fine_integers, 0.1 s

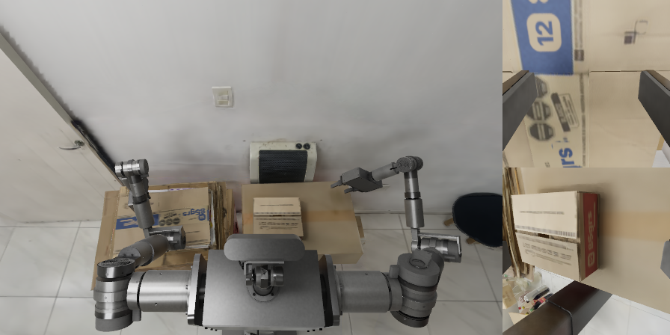R 469 -358 279, 8 57 -82, -1 -82 -57, 80. L 410 504 250, -1 0 -100, 99 12 -1, 56. Camera -109 17 1438, 51 2 -86, 1 -100 -2
46923,-35820,27917,-25284,473,-1028,8000,41026,50402,24994,-20815,-23466,112,5551

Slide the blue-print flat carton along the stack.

46926,-35825,27912,-25298,478,-1011,8000,42879,49757,23915,-20720,-23339,325,4966
